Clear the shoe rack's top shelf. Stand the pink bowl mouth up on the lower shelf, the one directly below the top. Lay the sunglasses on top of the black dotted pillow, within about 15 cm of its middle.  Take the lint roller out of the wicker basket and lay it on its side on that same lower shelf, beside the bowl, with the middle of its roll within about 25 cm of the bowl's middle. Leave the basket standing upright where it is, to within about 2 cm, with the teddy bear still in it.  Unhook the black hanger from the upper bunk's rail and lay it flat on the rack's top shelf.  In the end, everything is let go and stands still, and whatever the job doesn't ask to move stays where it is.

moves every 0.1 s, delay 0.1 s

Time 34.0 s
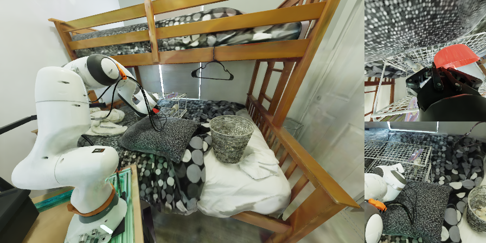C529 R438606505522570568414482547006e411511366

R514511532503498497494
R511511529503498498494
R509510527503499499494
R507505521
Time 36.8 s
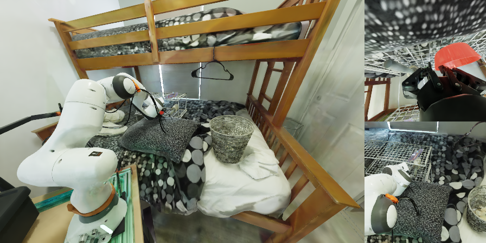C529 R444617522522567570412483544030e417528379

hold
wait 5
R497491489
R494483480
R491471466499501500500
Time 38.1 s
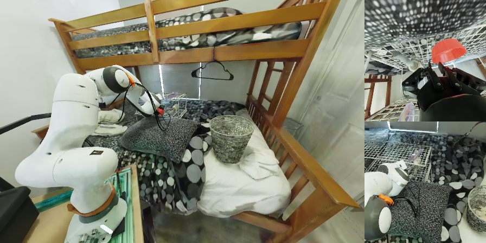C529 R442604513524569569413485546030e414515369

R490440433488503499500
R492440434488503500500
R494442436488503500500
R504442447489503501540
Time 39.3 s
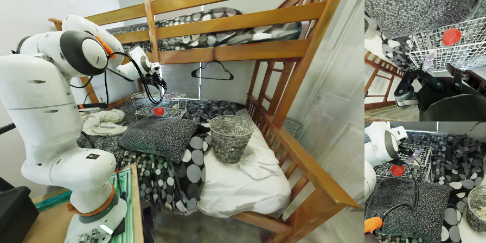C529 R457552493532583546418500557079e417497345

R516496524
R509501517
R506502512
R505501508
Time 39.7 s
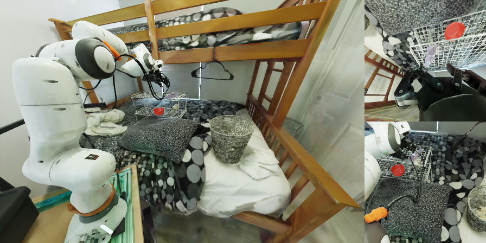C529 R460551498533583545418501558079e418500351

R504499504
R503499501
R501498499
R500499498
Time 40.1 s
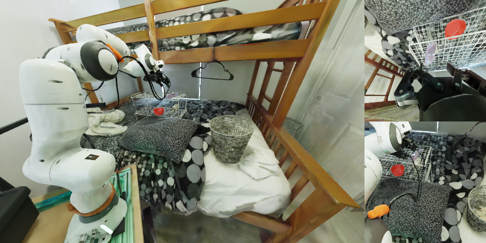C529 R461551500533583545419500558079e418501352

R499500498
R499501497
R499501497
R499501497
R499501497
R499501497
R499501497
R499501497
R499500498
R499500498
R499499498
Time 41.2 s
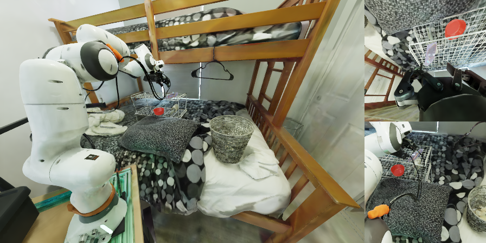C529 R461551499533583545419500558079e418501352

R499499498
R499499499
hold
hold
hold
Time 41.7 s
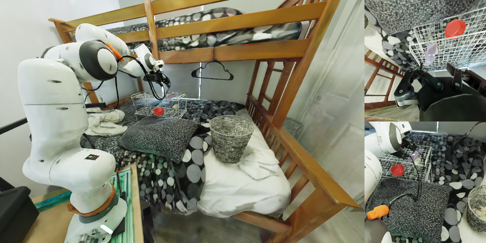C529 R461551499533583545419500558079e418500352

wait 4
R506509507
R510519513
R514531521
R517539529
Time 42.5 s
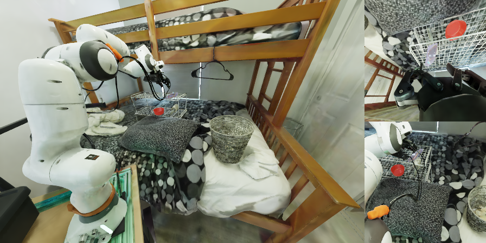C529 R462554499533583545419500559079e419502353

R516535529
R516531528
R516524527
R513514523
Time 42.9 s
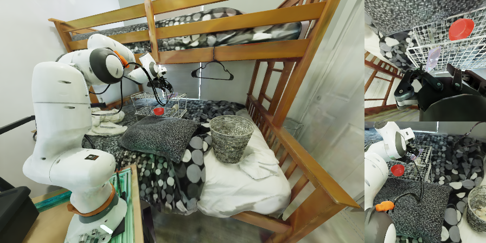C529 R466566504533583544419501559079e420505359

R512513522502499501500
R510512521
R510513520
R509510518
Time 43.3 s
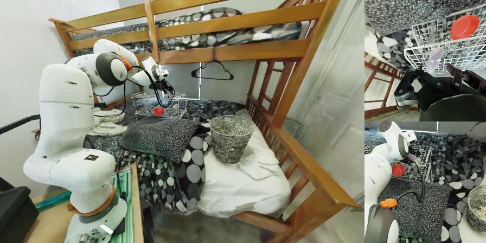C529 R468569507533583544419501559079e421508361

R508510517
R508508517
R507509516
R508509516
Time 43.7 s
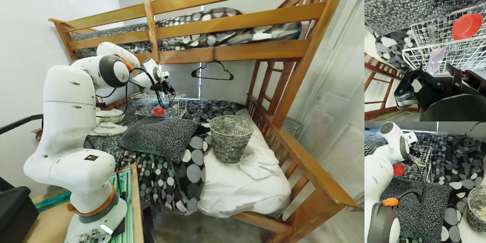C529 R468572508533583544419500559079e422509363

R508510516
R508509516
R507506515
R506504514
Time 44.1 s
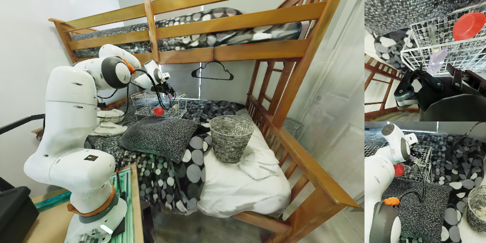C529 R469574509533583544419501559078e422510364

R506502513502498500460
R505501512502498500460
R505501510501498500460
R503501507500498500460
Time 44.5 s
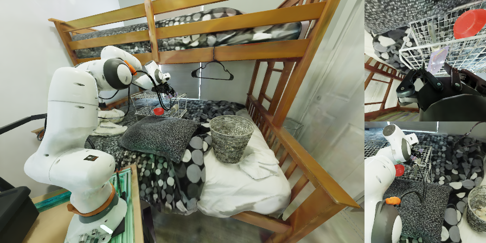C529 R471575511533583546419500559051e423512366

R501500505500498500460
R499499502500499500460
R498499500500500500460
R498499498500500500460
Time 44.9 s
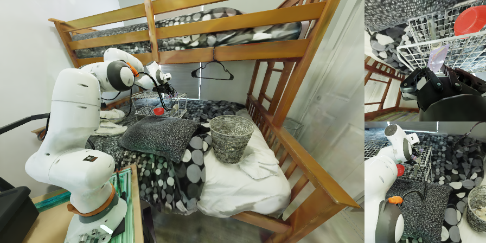C529 R471575513532583546418499558042e423513367

R499500498499500500460
R499500497
R500500497
R500500497
R500500497
R500500497
R500500497
R500499498
R500499498
R499499498
hold
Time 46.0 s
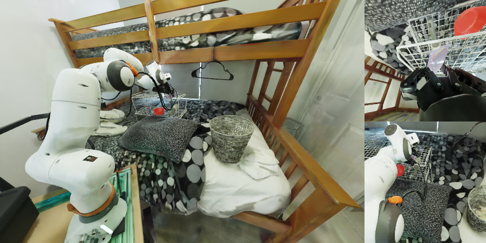C529 R471575512532583546418500558042e423513367

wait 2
R496488492
R494476486
R487472474500496500490
R481473464499493500490
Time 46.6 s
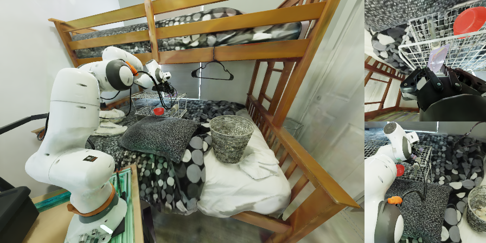C529 R470570511532583546418500557042e423510364

R478481458498492501490
R476491452498490502490
R475500449498489502490
R475505447498488502490
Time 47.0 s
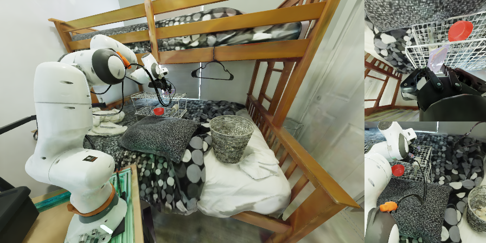C529 R463564501527584546413501549042e421503355

R481505458500490501490
R481506459501490501490
R479507458501489501490
R477509455501488501490
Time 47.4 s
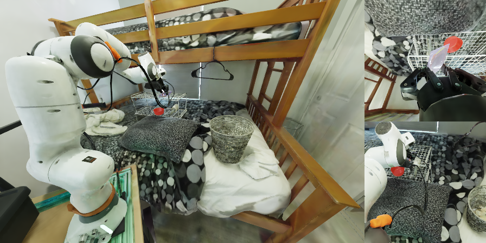C529 R456566488520586547407500538042e419496343

R483506463501491500490
R483509463502492500490
R482514464502492500490
R479519461502491500490
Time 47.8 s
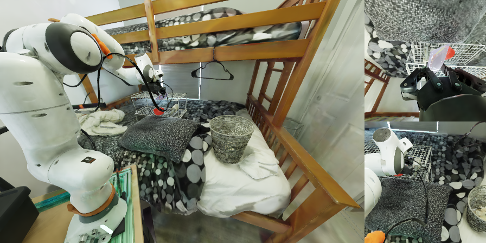C529 R450568480515587547405500530042e417493335

R485515469502494500490
R486519471503495499490
R486523473504495499490
R483529472504495500490
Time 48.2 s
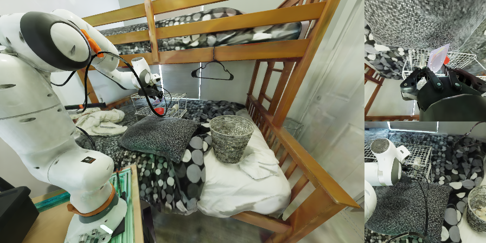C529 R445575472512587548403500523042e415491329

R488523478503497500490
R488524480504497499490
R488526482504498499490
R485532482505498499490
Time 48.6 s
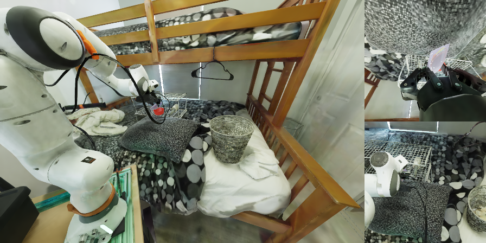C529 R440584465510587548402500519042e414490326

R489525486504498500490
R489527486504499500490
R489528487504499499490
R488529489505499499490
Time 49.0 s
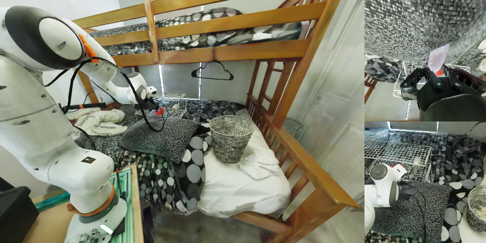C529 R436594461508587549401500517042e414490326

R490530491504499499490
R493529495504499500490
R497520499504501500490
R499517503504501500490
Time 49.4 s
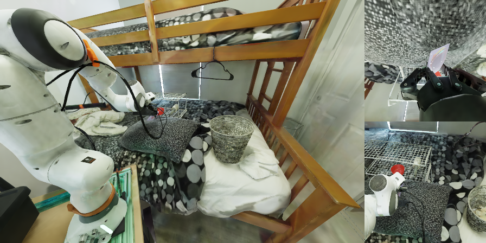C529 R432604457507586550401500515042e414491328

R500515504503501500490
R501514504503501500490
R501510505503502500490
R502509505504502500490
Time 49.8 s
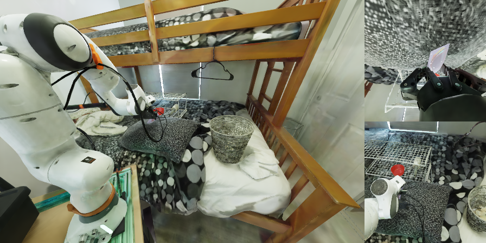C529 R432607456507586550401501514042e414491331

R502508505504502500490
R503509505504502500490
R503510505503502501490
R503510505503502501490
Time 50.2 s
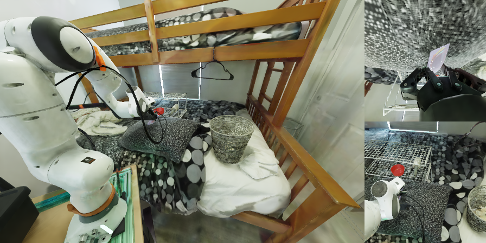C529 R432610456508586550401501514042e415492333

R503508505503502501490
R502505505504502501490
R502502505504502501490
R501500505503502501490
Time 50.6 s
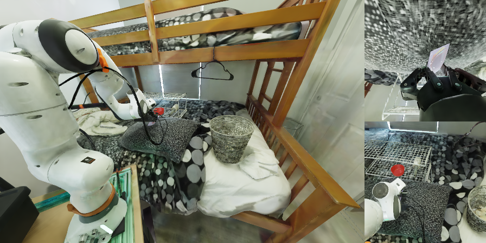C529 R432612456508586550401501514042e416493335

R501499505503502501490
R500499505503502501527
R500499505503502501527
R500500504503501501527
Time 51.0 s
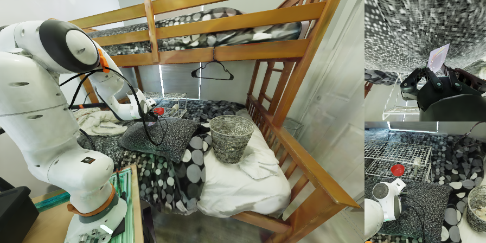C529 R433612457508585552401501515053e416493335

R500501503502501501520
R499501501501501500511
hold
hold
